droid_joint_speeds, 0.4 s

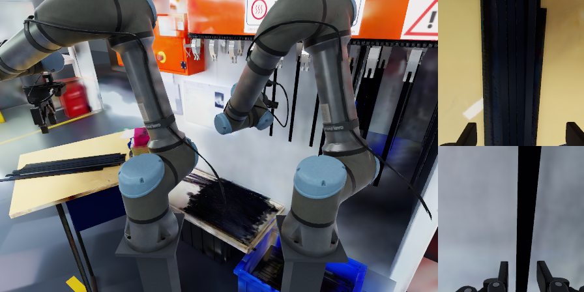R joints -52 -112 -126 1 32 52, 639 -186 169, 75 -51 -42, -56 -83 1, 32. L joints -23 -104 -96 -69 90 140, 345 701 181, 0 -1 -100, -96 -29 1, 88. Camera -552 -14 577, 88 6 -46, 5 -100 -2

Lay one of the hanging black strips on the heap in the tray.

[-0.04, -0.03, 0.04, 0.05, 0.02, -0.06, 1.00, 0.00, 0.00, 0.00, 0.00, 0.00, 0.00, 0.00]
